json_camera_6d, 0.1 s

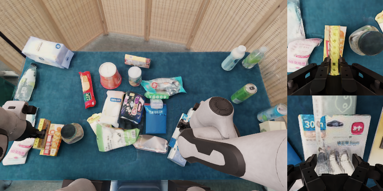R 213 179 782, -4 45 89, 89 43 -18, 71. L -430 165 687, -3 39 92, 100 3 2, 14. Camera 851, 2 -38 -93
{"right": {"position": [0.213, 0.179, 0.782], "rotation": [0.460, -0.782, 0.420, 0.887, 0.426, -0.177], "gripper": 0.071}, "left": {"position": [-0.430, 0.165, 0.687], "rotation": [0.016, -0.920, 0.391, 0.999, 0.027, 0.022], "gripper": 0.014}}

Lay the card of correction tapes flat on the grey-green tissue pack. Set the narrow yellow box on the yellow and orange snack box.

{"right": {"position": [0.210, 0.180, 0.780], "rotation": [0.465, -0.779, 0.420, 0.884, 0.433, -0.175], "gripper": 0.031}, "left": {"position": [-0.433, 0.186, 0.717], "rotation": [0.079, -0.922, 0.379, 0.997, 0.082, -0.010], "gripper": 0.000}}
